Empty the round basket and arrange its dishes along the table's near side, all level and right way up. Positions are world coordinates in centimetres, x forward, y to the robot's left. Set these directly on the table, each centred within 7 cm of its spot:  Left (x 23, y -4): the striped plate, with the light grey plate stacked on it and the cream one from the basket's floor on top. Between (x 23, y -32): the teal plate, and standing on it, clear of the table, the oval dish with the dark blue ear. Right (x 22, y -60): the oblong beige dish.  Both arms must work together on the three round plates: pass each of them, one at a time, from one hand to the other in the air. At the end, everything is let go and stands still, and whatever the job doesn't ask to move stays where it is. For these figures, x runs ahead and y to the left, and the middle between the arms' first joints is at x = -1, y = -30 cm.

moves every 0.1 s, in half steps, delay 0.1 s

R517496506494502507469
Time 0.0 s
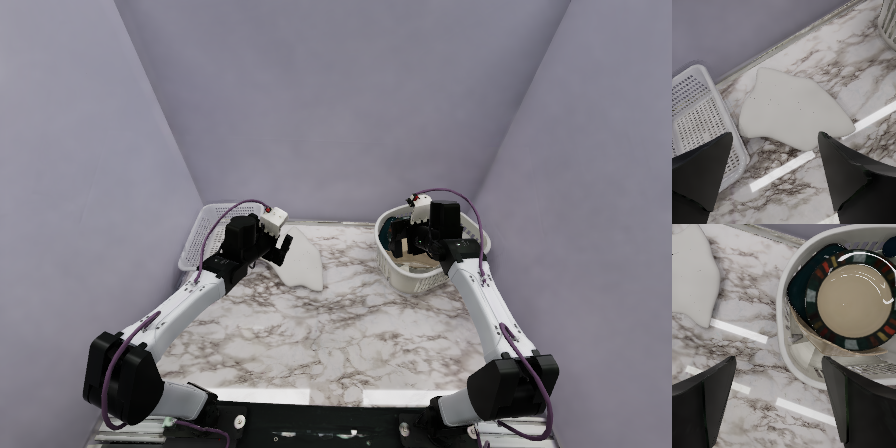C545 R554651384478556580596498528089 L462660396537539584585522452088

R534492513490504516469
R556484522486506523478
R566474531487506528500
R565468529488502530500
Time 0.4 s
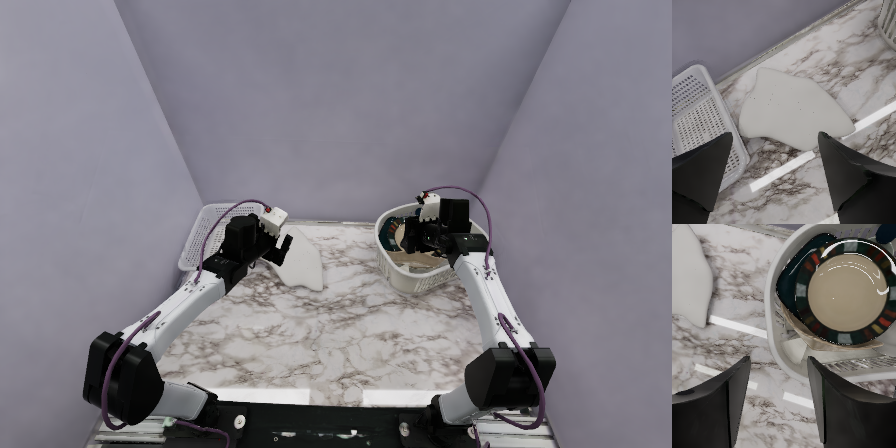C545 R562652387479560577597504523058 L462660396537539584585522452088

R561474530490498531500
R557484529491496529500
R554490530493496529500
R532492520497494522500
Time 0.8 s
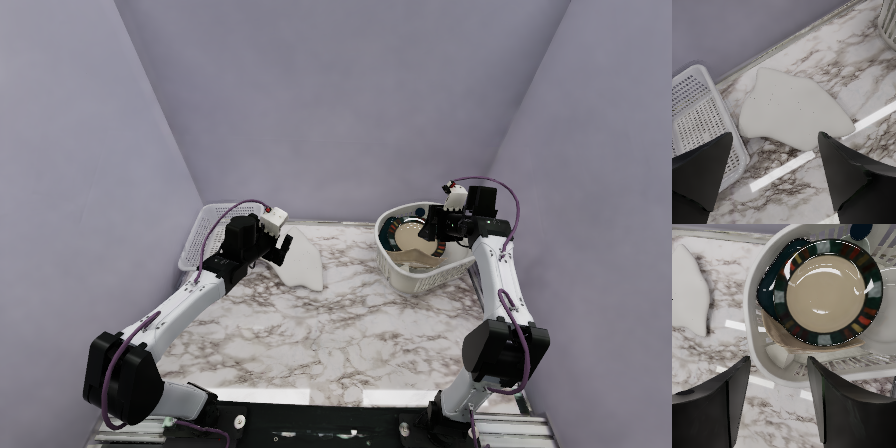C545 R576650394476561575597516518058 L462660396537539584585522452088

R531496524499494520500
R534500529501494521500
R547500541502494523500
R537502532503496519500
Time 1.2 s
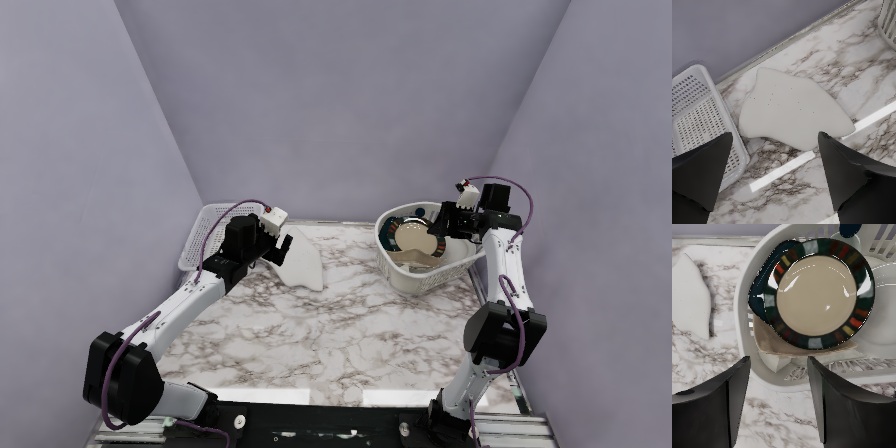C545 R584652398471561574595526516058 L462660396537539584585522452088

R537514532501496519500
R529516534503494519500
R534518546507494520500
R526514537506496518500
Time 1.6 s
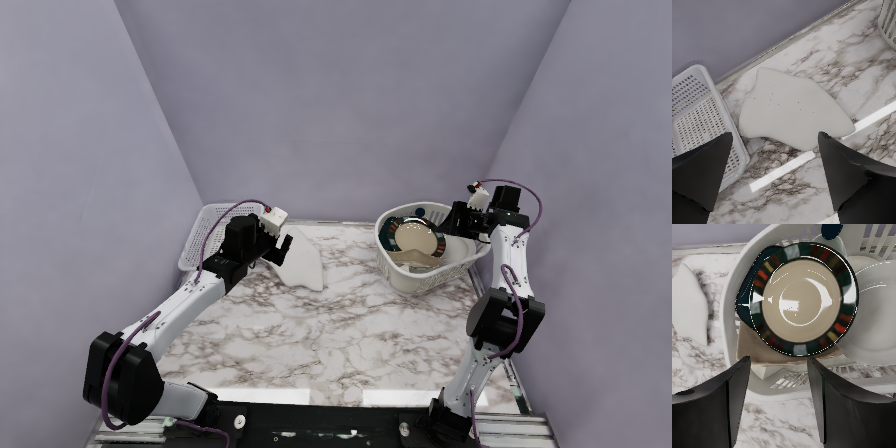C545 R592657403468560573593533514058 L462660396537539584585522452088

R531520539506498518500
R530518545510498519500
R535520556512496519500
R524514545511496515500
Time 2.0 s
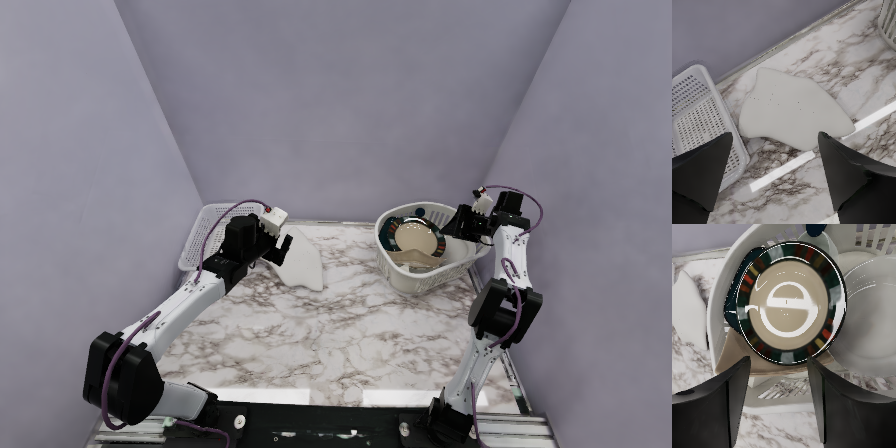C545 R599665408464559573590541512058 L462660396537539584585522452088

R524522543509496515500
R517518537509498515500
R516512541513496516500
R517514539511498515500
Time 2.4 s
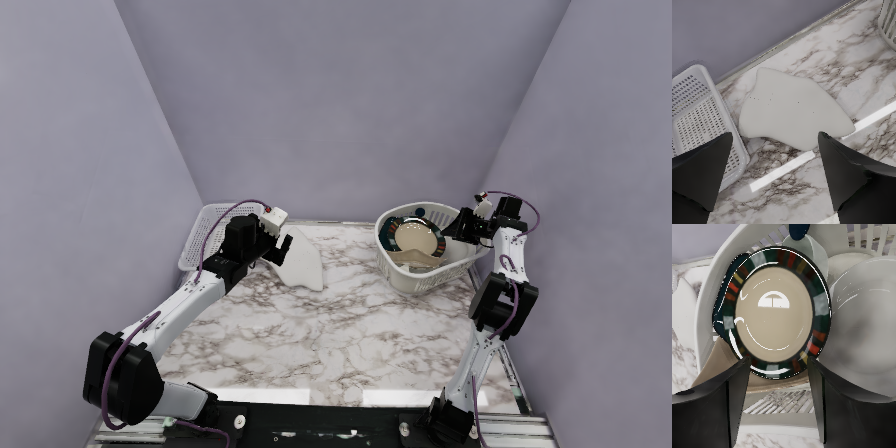C545 R604673414461557572588547511058 L462660396537539584585522452088

R513508532509496513500
R510500527510496511500
R504492524511496507500
R503488519511496507500
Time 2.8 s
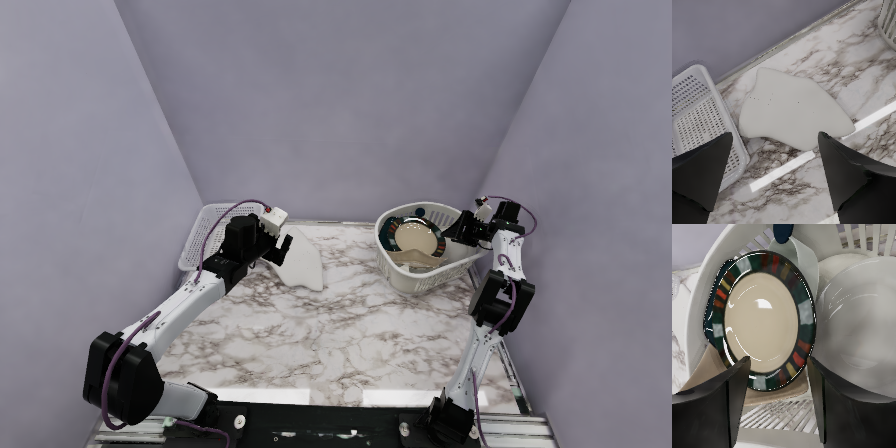C545 R606679417459555573585551510058 L462660396537539584585522452088

R503490519511496507500
R503492519511496507500
R504494517509496506500
R504494517509496506500
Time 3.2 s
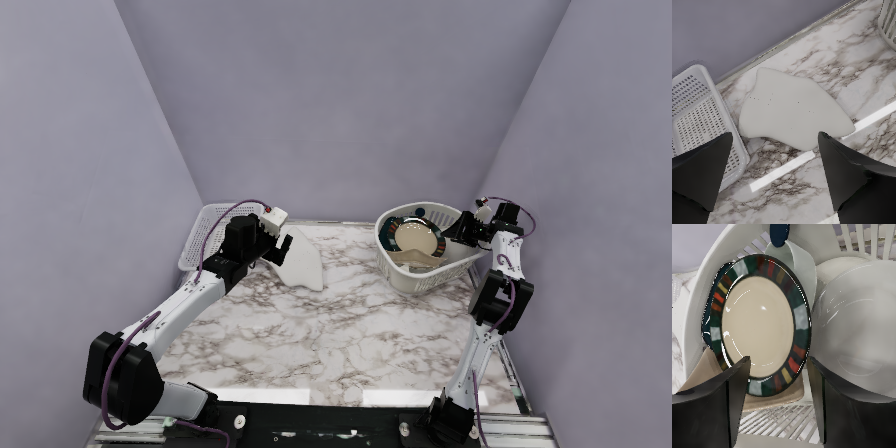C545 R607681419458554573584553510058 L462660396537539584585522452088

R502488515509496506500
R501484513509496506500
R499480510509496504500
R498478510509496504500
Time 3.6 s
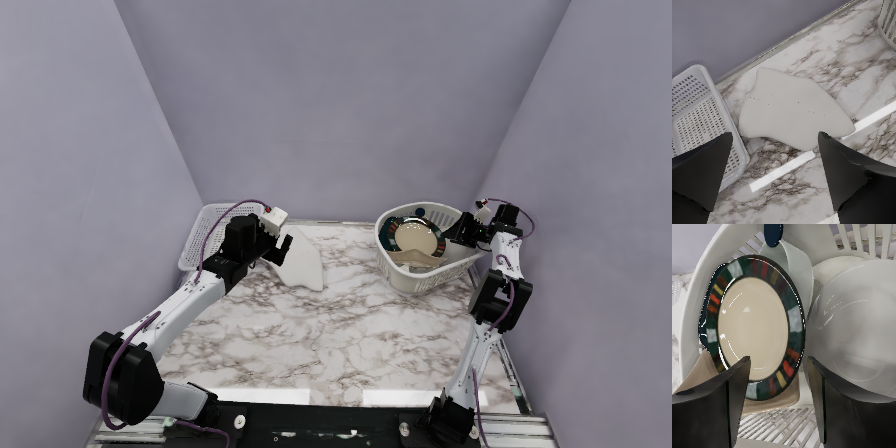C545 R608683420457553573583554510058 L462660396537539584585522452088

R496478509510496502500
R496478509508496502500
R498480508508498502500
R499486506
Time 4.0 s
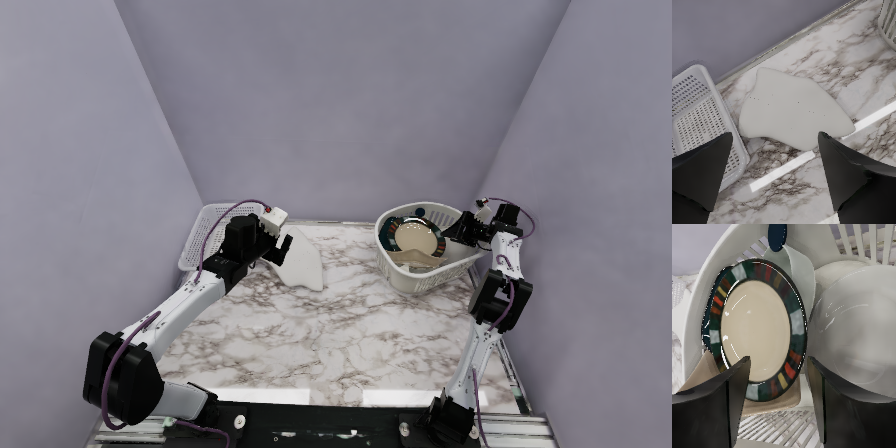C545 R608681421456551574583554512058 L462660396537539584585522452088

hold
hold
R499504498
R499504496
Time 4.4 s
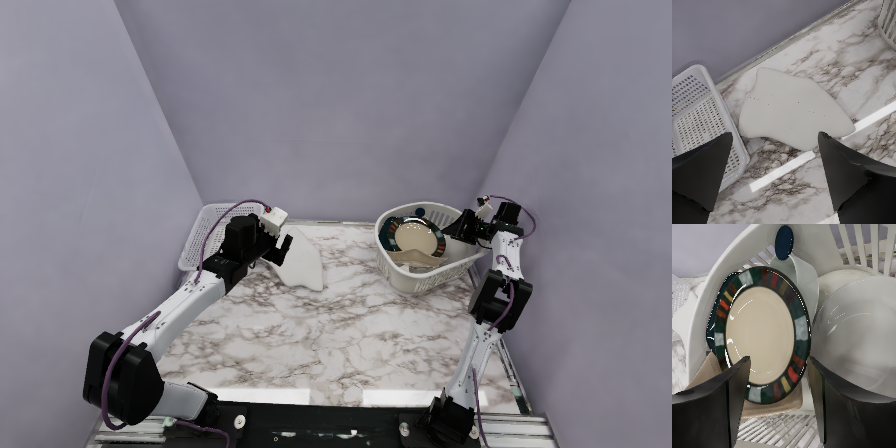C545 R608680422455549575583555514058 L462660396537539584585522452088

R499504496
R499506496
R499504496
hold
R500496498
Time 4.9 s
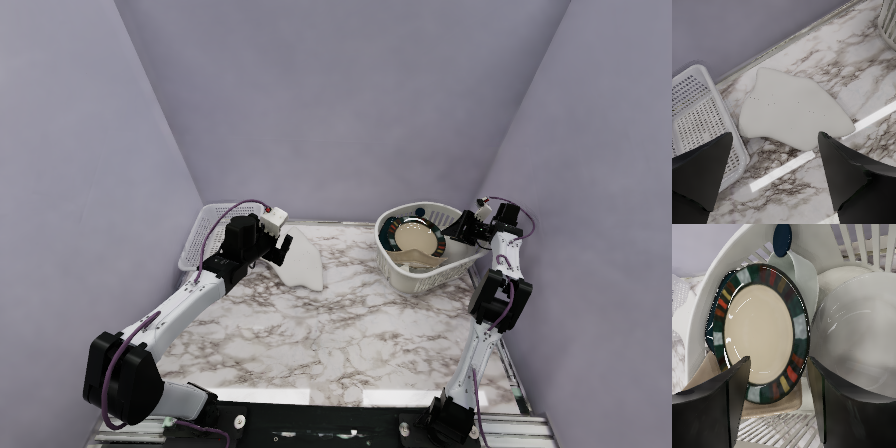C545 R608681421455549574582555513058 L462660396537539584585522452088

R500492500
R500492500
R500492500
R499510498498500500500
R495528495495500503500
R493534496
R494532499
